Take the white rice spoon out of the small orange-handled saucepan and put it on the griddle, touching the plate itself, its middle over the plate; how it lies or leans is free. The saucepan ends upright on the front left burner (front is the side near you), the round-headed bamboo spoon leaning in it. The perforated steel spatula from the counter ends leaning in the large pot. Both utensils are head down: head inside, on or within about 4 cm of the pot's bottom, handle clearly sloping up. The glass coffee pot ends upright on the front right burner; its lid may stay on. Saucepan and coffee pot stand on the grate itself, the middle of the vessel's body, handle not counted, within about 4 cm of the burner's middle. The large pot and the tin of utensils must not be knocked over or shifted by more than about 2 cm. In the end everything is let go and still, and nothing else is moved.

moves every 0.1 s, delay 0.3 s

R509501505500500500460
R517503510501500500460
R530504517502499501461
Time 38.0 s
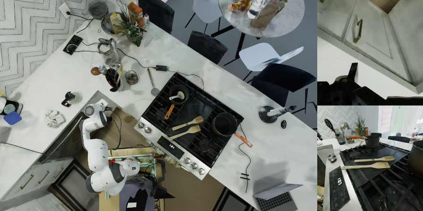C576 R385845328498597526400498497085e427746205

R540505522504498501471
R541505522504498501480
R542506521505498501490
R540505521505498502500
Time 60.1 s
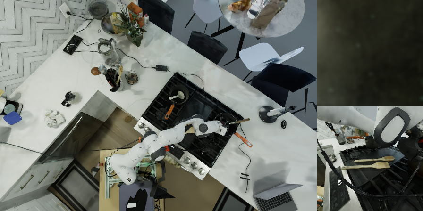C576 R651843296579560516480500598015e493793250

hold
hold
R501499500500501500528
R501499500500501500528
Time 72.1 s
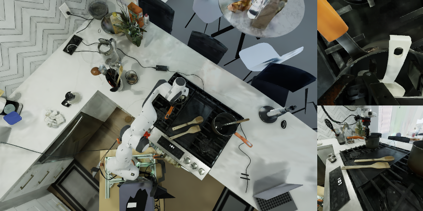C576 R534842353496600497451501587043e461774261

R496503499
R495502496
R496500495
R498500494
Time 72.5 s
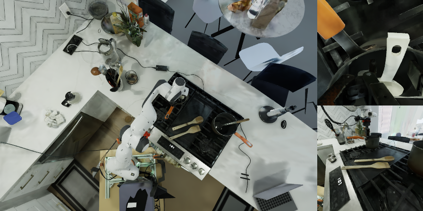C576 R535843354497600498450500587043e461774261

R500499496
R502500497
R502501499
R502501500
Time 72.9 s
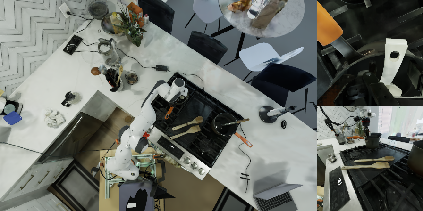C576 R533843354496600499450499587043e460772260

R502501501
R502500501
R502500501
R502500502
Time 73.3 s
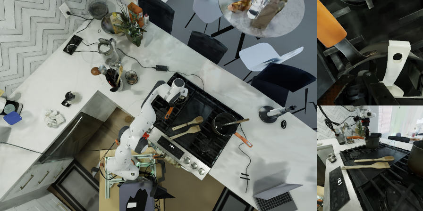C576 R533843353497600498450500587043e460772260

R502500502
R502500502
R502500502
R502500502
R502500502
R502500502
R502500502
R501501501
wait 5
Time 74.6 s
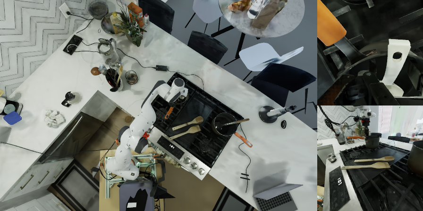C576 R533843353497600498450500587043e460772260

hold
R500499500500500501460
R500499500500500501460
R499499500500500501461
R498500500500500501471
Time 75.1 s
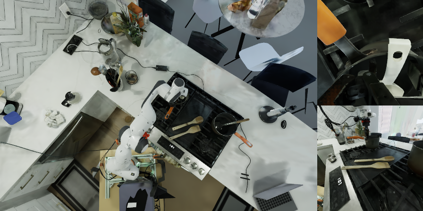C576 R534843353497600498450500587039e460772260

R497500500500500501480
R497500500500500501483
R498500499500500501483
R498500499500500501483
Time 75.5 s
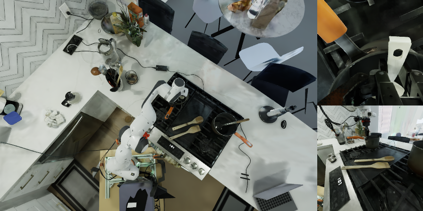C576 R534843353498600498450500587018e460772260

R498500499
R498500499
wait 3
R497490499
R496480498
R494461497501499500490
R494445496502498498490
R495432491505495494490
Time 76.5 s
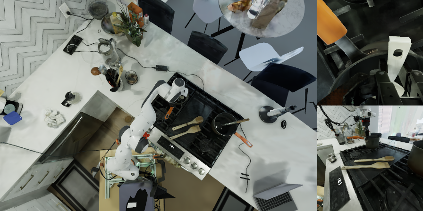C576 R533842353497600497450501587018e460772260

R496425487508492490490
R500438481510488487490
R502454478512485484490
R510479473514484482490
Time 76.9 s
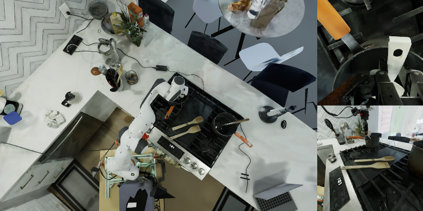C576 R532826353499600502448498585018e458768256

R517497467514483481490
R523511462512487483490
R526519459510490484490
R529521459509492485490
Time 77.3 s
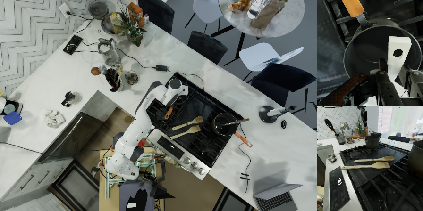C576 R536813350512598514439496579018e454760246

R520516468506494489490
R520518471505494490490
R522519474505494490490
R528523473505494489490
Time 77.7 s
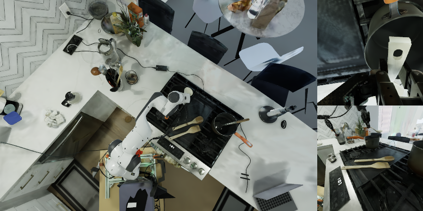C576 R547817341525593526433497574018e450753235

R522519477504495491490
R521523479504495493490
R520525482505494494490
R524530483506493493490
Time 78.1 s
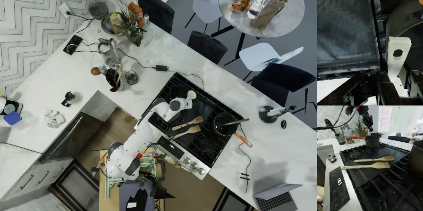C576 R553822336530591529431499573018e450752231

R521525485505494494490
R522529486504494494490
R523532488503493494490
R525536489503493494490
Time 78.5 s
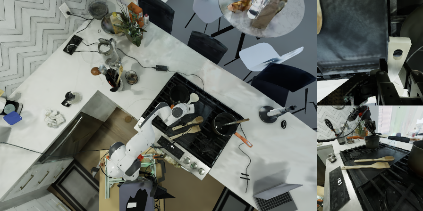C576 R560830331532589534429499570018e451752231

R521529491502494494490
R521531491502494494490
R521533492503494494490
R521535491503494494490
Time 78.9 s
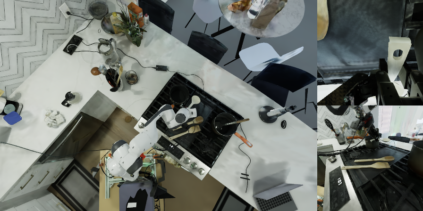C576 R566841327531587538425498566018e455754234

R519529490501495494490
R516527491500496494490
R513522494500497495490
R511518497501497495490
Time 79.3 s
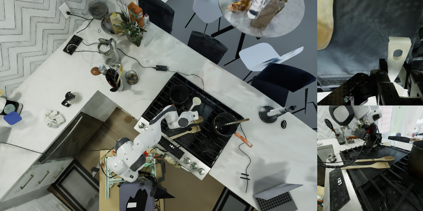C576 R570849326530586542423497563018e459757238

R511515497501498495490
R511512497501498494490
R511508497500498494490
R510506497500499494490
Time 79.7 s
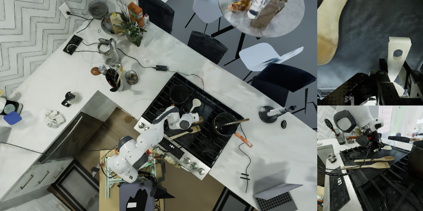C576 R572858325529585543421496561018e462759240

R508508496499499495490
R508510496499499495490
R507512495499499495490
R507513495498499496490
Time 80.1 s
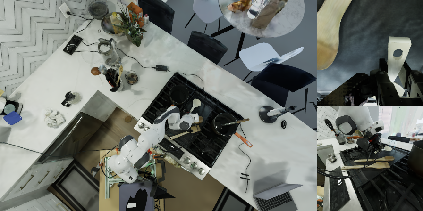C576 R573860325530585544421496561018e464760241

R506512495498499496490
R506510495498499496490
R506509495498499496490
R506507494498499496490
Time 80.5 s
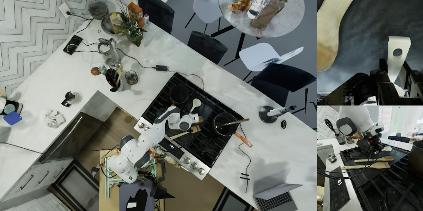C576 R573861325530584545420496560018e464761241

R506507494498499496490
R506507494498499496490
R505506495499500497490
R503505496
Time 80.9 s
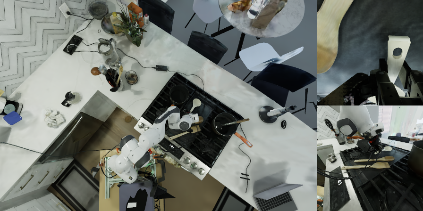C576 R574862325530584545420497560018e465761242

R501502497
R500500498
R499498498
R498498499
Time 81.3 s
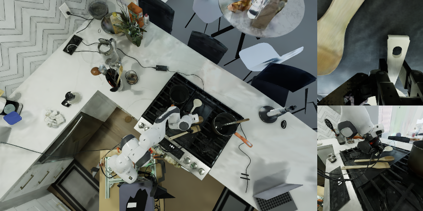C576 R575864324532584544420499560018e465762242

R498498499
R498498500
R498498500
R498498500
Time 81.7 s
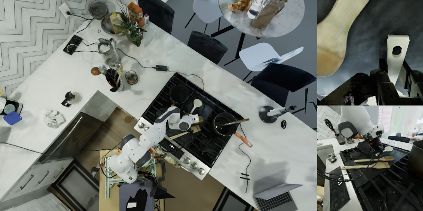C576 R575864324533584544420500560018e465762242

R498498500
R498498499
R498498499
R498498499
R498498499
R498498499
R499498500
R500498500
R500498500
R501498500
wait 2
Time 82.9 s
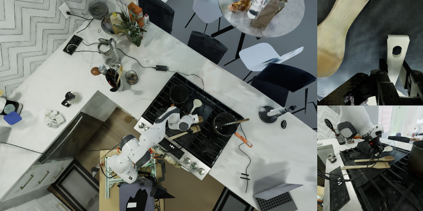C576 R575864324533584544420499560018e465761242

hold
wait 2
R500500501500500500525
R500499501500500500525
R500499501500500500525
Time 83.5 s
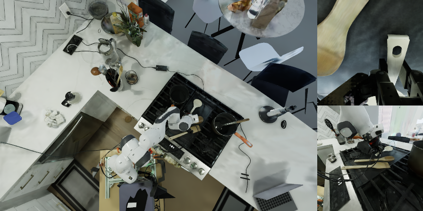C576 R575864324533584544420500560018e465761242

R500500501500500500516
R500500501499500500507
hold
hold
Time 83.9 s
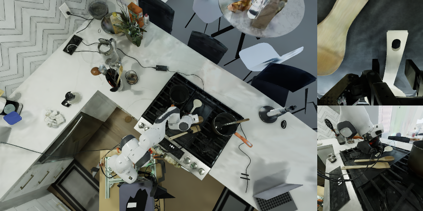C576 R575863324533584544420500560043e465761242

R498491499
R497482497
R492466498496503504500
R487454500493506508500
R482446505490509513500
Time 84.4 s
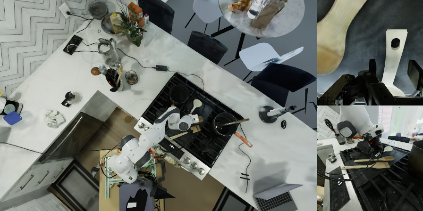C576 R575862324533583544420500560043e464760241

R481442511488512515500
R483446514487514517500
R486451516485515517500
R488461521485515517500
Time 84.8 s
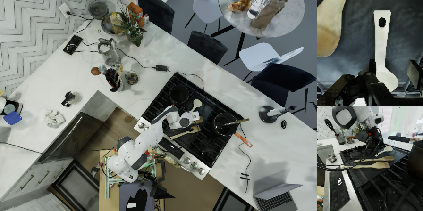C576 R571850325528588537422498563043e460758239

R491469525484516516500
R495484529484515514500
R499497530485513511500
R503506528487511508500
